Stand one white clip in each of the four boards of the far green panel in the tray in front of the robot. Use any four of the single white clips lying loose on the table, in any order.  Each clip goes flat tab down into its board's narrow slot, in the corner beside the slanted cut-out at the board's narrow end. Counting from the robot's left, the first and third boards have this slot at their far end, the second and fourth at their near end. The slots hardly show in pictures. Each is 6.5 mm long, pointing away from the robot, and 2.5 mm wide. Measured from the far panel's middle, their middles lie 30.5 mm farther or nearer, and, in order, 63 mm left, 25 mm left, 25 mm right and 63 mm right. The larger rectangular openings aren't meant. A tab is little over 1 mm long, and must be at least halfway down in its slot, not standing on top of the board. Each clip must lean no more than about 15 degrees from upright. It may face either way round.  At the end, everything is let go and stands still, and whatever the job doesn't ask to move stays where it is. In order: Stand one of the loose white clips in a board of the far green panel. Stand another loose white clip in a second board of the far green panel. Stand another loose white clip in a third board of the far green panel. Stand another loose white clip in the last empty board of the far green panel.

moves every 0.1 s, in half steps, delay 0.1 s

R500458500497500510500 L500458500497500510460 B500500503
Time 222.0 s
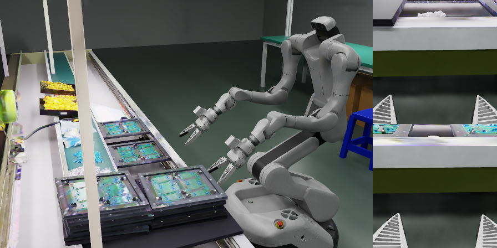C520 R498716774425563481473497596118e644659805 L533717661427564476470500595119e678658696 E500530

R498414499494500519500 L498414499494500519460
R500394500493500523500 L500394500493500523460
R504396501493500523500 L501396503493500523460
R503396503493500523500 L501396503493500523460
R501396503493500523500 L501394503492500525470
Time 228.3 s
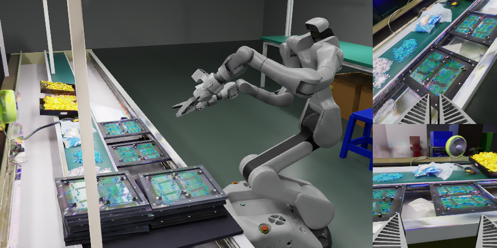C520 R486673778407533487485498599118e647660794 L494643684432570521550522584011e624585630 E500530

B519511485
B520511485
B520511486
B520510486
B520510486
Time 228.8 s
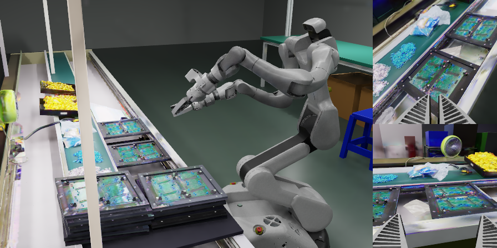C520 R483673779406533490489498599118e644660789 L487643686433570524553522582011e615585626 E500530

B519510485
B519511485
B519511485
B519511485
B519511486
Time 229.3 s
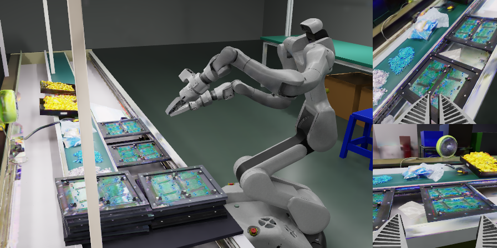C520 R479673781406533494493498600118e641660785 L480643687434570527556522580011e605585623 E500530

B519511486
B519510486
B519510485
B519510485
B519511485
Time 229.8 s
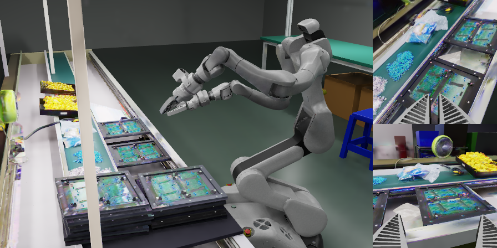C520 R476673783406533497497498600118e638660781 L473643689435570529559522578011e596585620 E500530

B519511486
B519511486
B519511486
B519511485
B519511485
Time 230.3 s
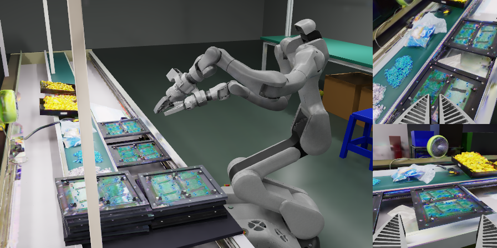C520 R472673785406533501500498600118e634660776 L466643691436570531562522575011e587585618 E500530

B519511485
B519511486
B519510486
B519510486
B519510485
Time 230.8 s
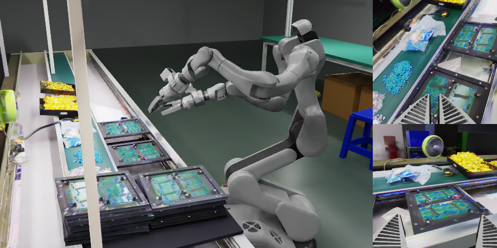C520 R469673786406533504504498600118e630660772 L460643693438570534564522573011e577585615 E500530

B519511485
B519511485
B519511485
B519511486
B519511486
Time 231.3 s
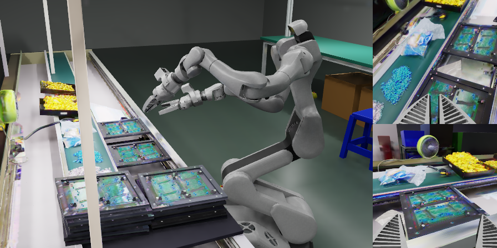C520 R466673789406533508508498600118e626660768 L453643696439570536567522571011e567585614 E500530

B519511486
B519511485
B519511485
B519511485
B519511485
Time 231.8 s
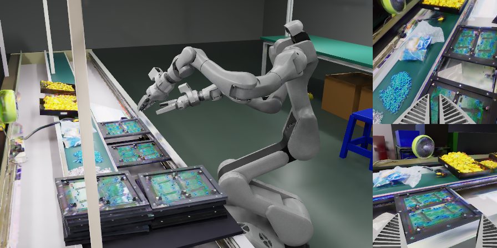C520 R462673791406533511511498599118e622660764 L446643698440570538570522568011e557585612 E500530

B519511486
B519511486
B519511486
B519510485
B519510485
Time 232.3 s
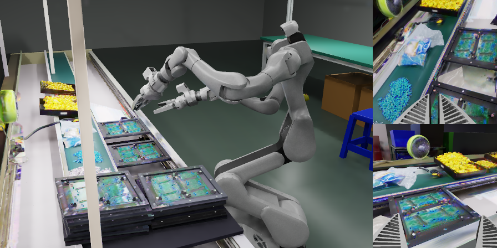C520 R459673793407533515515498599118e618660761 L440643701442570540572522565011e548585611 E500530

B519510485
B519511486
B519511486
B519511486
B519511485
